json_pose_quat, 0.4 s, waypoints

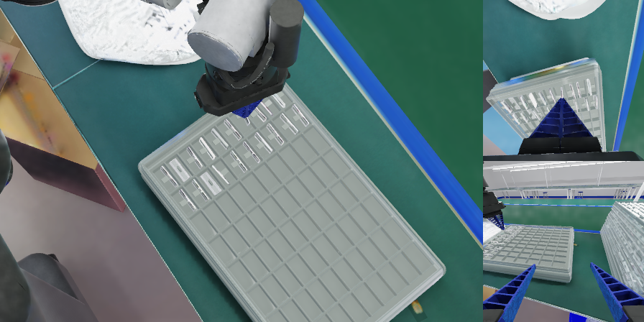R 234 -329 161, 93 23 -30, 23 -97 -2, 103. L 408 17 109, 0 0 -100, 99 -17 0, 2. Camera 191 -297 1105, 17 25 -96, 83 -56 0
{"right": {"position": [0.234, -0.329, 0.161], "rotation": [0.076, -0.802, -0.091, -0.586], "gripper": 0.103}, "left": {"position": [0.408, 0.017, 0.109], "rotation": [0.001, -0.764, -0.645, -0.002], "gripper": 0.002}}

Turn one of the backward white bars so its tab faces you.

{"left": {"position": [0.406, 0.016, 0.107], "rotation": [0.000, -0.681, -0.733, -0.002], "gripper": 0.000}}
